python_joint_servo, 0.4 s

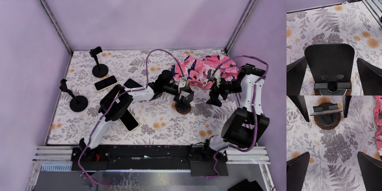R joints -25 84 75 -82 -45 -92, 259 -318 185, 28 65 -70, 92 -38 1, 86. L joints -50 134 94 26 55 11, 276 -234 115, -28 -95 -17, -96 28 0, 86. Camera -185 -8 955, 50 3 -87, 1 -100 -3
right.servo_j([-0.429, 1.473, 1.307, -1.437, -0.788, -1.613])
right.gripper.move(0.086)
left.servo_j([-0.874, 2.342, 1.635, 0.449, 0.961, 0.188])
left.gripper.move(0.086)

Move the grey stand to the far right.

left.servo_j([-0.876, 2.343, 1.638, 0.469, 0.934, 0.156])
left.gripper.move(0.034)
